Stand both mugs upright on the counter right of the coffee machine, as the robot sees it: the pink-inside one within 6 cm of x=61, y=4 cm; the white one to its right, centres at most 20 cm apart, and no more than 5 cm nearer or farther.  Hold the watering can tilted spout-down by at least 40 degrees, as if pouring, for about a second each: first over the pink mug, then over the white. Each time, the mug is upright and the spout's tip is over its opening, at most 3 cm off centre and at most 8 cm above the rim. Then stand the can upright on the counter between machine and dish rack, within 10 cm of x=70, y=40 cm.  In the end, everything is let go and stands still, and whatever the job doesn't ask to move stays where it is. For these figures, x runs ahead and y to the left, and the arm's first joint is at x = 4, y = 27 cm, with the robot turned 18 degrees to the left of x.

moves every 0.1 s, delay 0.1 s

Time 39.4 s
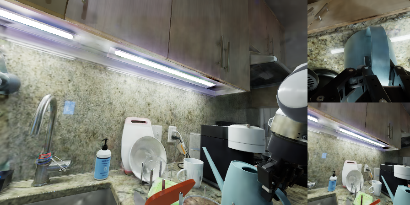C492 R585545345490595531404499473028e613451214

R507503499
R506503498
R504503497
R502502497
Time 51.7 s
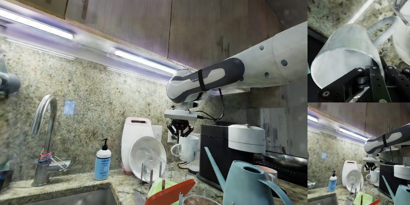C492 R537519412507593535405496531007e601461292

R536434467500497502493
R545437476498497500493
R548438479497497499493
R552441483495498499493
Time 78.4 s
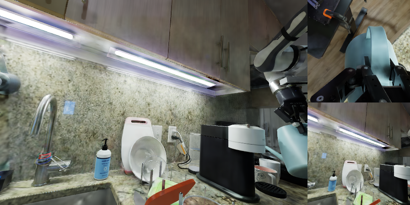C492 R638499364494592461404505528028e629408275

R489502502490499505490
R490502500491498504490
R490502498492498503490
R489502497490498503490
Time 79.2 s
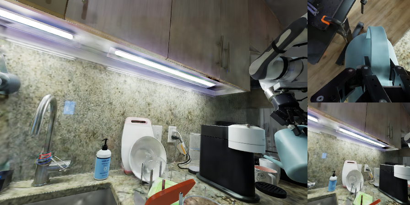C492 R639501367488586450404502527028e633410288

R487501493496499501490
R486502492496499501490
R486503492496499501490
R488503493496499500490
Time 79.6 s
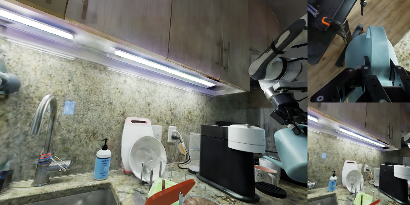C492 R639500367488585449404502526028e634410289

R492503496
R496502499
R500501502
R501501502
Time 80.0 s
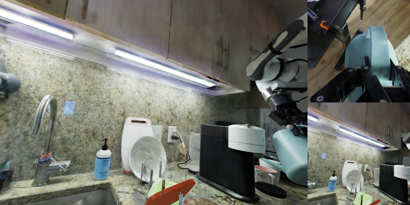C492 R636501365488583446403502525028e633411290

hold
hold
hold
hold
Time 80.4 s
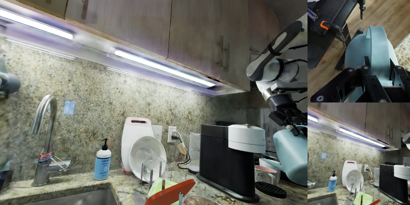C492 R636501366488583446403503526028e633411290

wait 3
R506504511504502497490
R512508524507505493490
R518510537510507490490
R523512545510508489490
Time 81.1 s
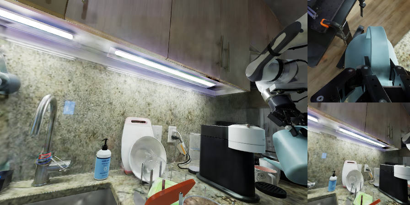C492 R637502368489585449404505529028e632412291

R525512547510508488490
R526511548508508489490
R526508549506508491490
R522506544504507493490
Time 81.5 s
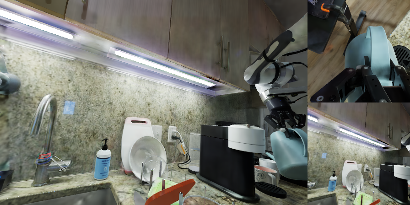C492 R644504380493590456408512538028e630417296

R522500543501507497490
R520495538499507500490
R515493529498505501490
R515488526496504505490
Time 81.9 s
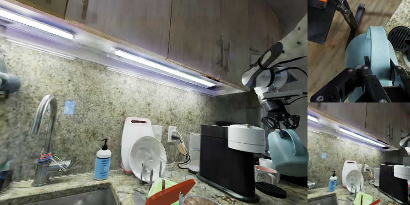C492 R650505392491590458412513546028e633423308

R513484524493504509490
R511481522491504512490
R512480520491504513490
R511482516492503511490
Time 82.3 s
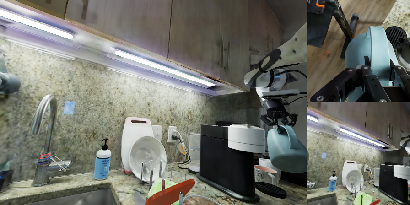C492 R653500397479585451413506549028e641426318

R507485512493501509490
R502491509495500505490
R499497507498499502490
R498501505
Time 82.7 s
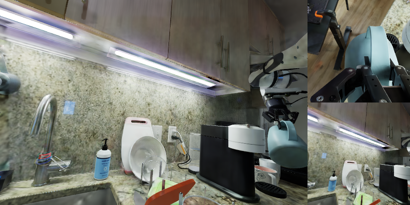C492 R656495400470579447414501551028e649430324

R497502503
R498502502
R499502502
R500501502
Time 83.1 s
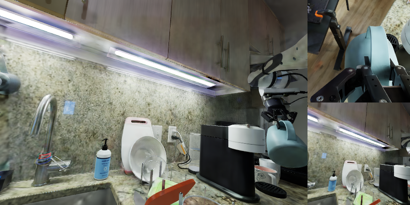C492 R655496400471579447413502550028e650431325

hold
hold
hold
hold
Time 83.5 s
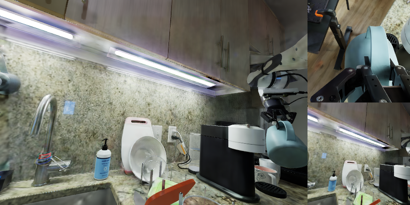C492 R655496400471580447413502550028e649431325

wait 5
R493492491503497496490
R487483481507494493490
R480471466513490489490
R475462452517486487490
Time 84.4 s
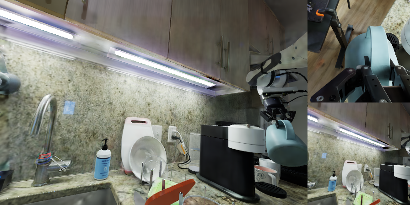C492 R653493399478583449412506548028e645427319

R474463444517486490490
R477470440515487494490
R484481442513488497490
R494494454509491500490
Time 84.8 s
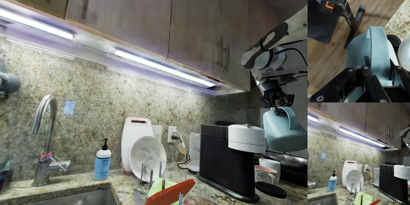C492 R644479389495592462408511538028e634416300

R495498457508491500490
R493498458508491500490
R490495456510489499490
R491497464508490499490
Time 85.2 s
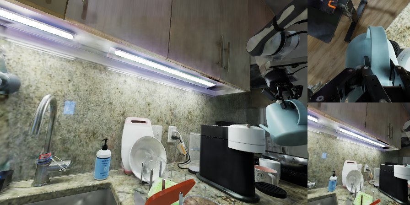C492 R639473376500596471406509532028e631408278

R490498465509489499490
R491499466509488498490
R490497464511487498490
R492498471510488498490
